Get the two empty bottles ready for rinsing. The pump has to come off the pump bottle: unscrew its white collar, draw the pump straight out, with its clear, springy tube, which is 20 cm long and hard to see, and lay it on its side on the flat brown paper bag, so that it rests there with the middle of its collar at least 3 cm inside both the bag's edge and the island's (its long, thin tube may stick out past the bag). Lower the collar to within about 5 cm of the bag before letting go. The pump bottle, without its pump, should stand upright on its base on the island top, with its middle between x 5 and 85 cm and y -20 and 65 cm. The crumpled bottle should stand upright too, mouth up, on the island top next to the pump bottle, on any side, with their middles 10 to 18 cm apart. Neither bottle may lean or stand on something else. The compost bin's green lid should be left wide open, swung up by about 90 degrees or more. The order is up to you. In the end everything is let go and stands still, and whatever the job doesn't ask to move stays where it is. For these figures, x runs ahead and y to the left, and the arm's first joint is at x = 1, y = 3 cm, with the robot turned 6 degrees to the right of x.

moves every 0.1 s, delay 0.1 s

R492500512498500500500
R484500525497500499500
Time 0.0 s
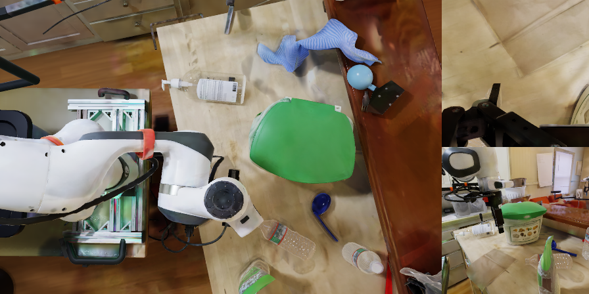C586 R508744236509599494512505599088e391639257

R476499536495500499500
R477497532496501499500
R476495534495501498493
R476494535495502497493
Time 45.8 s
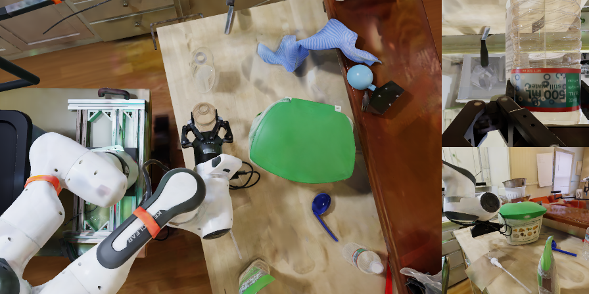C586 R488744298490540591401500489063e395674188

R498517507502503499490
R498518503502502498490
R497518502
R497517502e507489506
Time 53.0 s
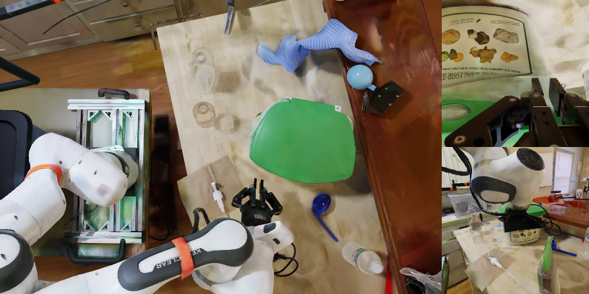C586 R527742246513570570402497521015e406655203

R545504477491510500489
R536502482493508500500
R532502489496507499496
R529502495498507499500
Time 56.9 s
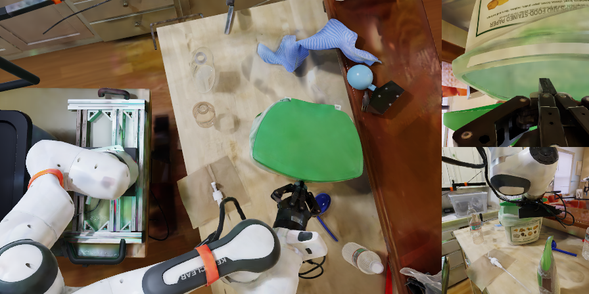C586 R553724251535555576409501541000e415659199

R497441533503498500500
R498443535503498500500
R499446538504499500500
R499449541504498500500
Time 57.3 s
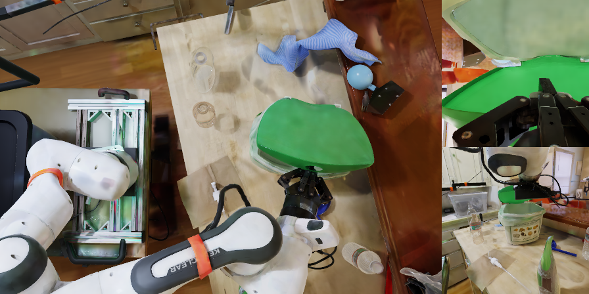C586 R555707261535551578409501541000e414656201

R500454546503498500500
R503458550503499499500
R505466550e512492511
R507473549
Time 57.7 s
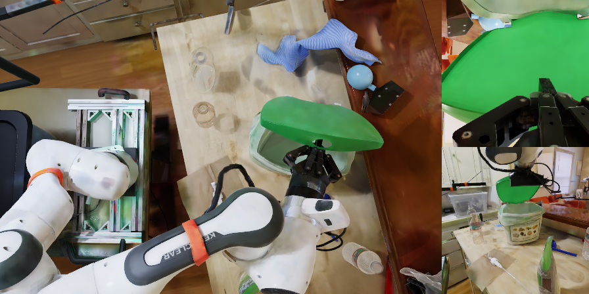C586 R556693274535547581408500539000e416654204

R507480542
R508483541
R509484541
R508487535
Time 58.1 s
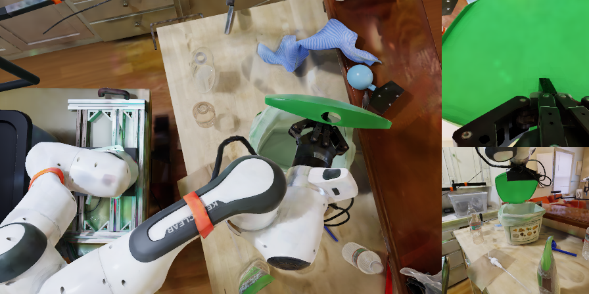C586 R558688289534546582408500539000e420653207

R507489532
R507492529
R505493519
R503494510
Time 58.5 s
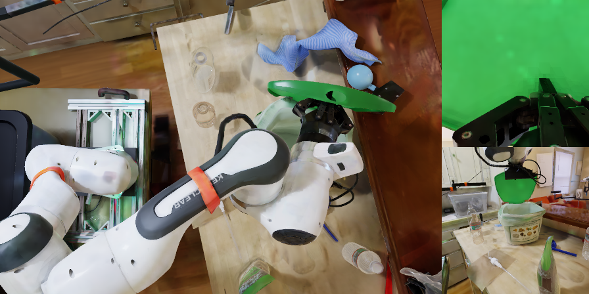C586 R559687299534547582408500539000e424650211

R496492489
R490490471
R487489466
R479488460500499500540
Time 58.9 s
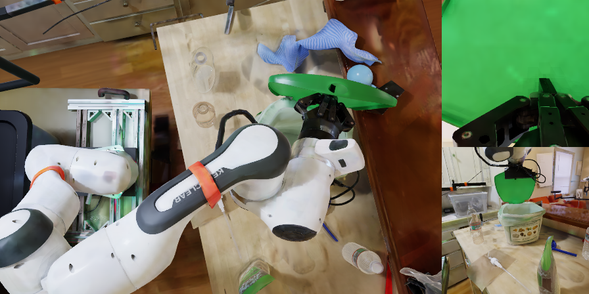C586 R560686298536547581409500541000e424650212

R473488458500498500540
R470490457499497500540
R472492465499497499531
R473493469499497499540
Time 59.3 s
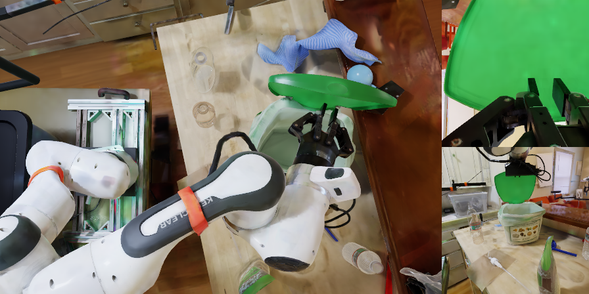C586 R557683285537546581409499542027e417651209

R474494475499497499540
R475495479498496500540
R477496481498497500537
R479496483498497499527
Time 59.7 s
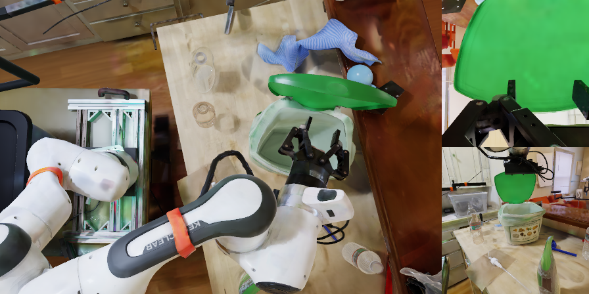C586 R554682278537545581409499542065e412653206

R481496486497497499518
R481497488497497499509
R482497489497497499500
R482498489497497500500
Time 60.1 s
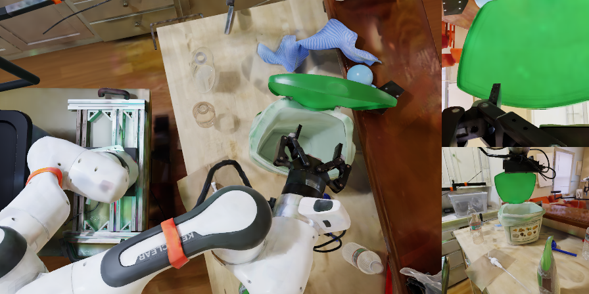C586 R552681274536545581409499541088e410654205

R482498489497497500500
R483498490498498500500e487508491
R485497493498498499500e488508491
R486497495498498499500
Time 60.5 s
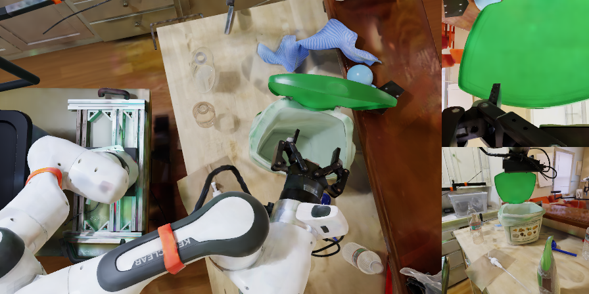C586 R551681272536545581409499541088e409654204

R486498497498498500500
R487499497497498500500
R487499498497498500500
R488499498
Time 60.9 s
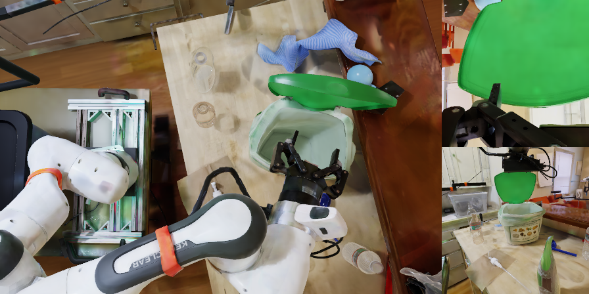C586 R550681271536546581409499541088e408655203

R491499498
R495500498
hold
hold
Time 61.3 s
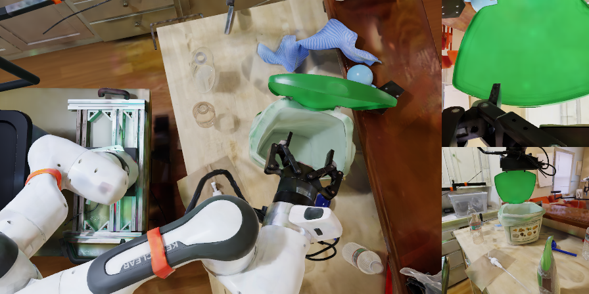C586 R547680270535547581408500540088e406656202

R502501501
R502501501
R502500501
R502500501
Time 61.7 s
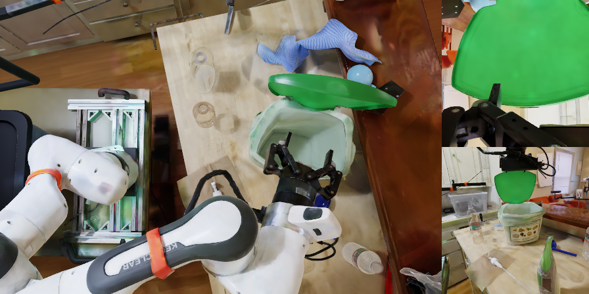C586 R547680271535547581408500539088e406656202

R502500501
R502500501
R502500501
R502500500
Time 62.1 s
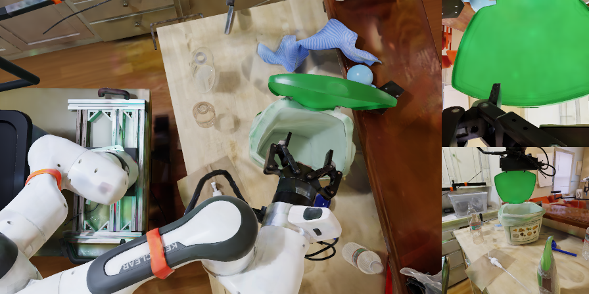C586 R547680271535547581408500539088e406656202

R502500500
R502500500
R502500500
R502500499
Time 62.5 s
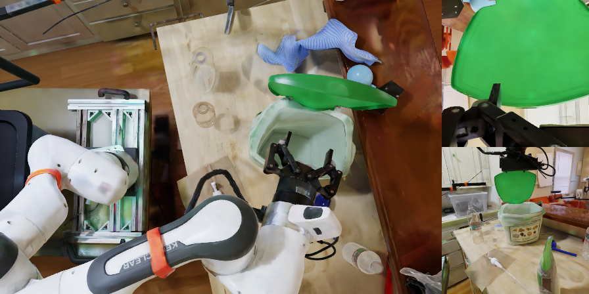C586 R547680271535547581408500539088e406656202

R502499499
R502499499
R502499499
R502499499
done
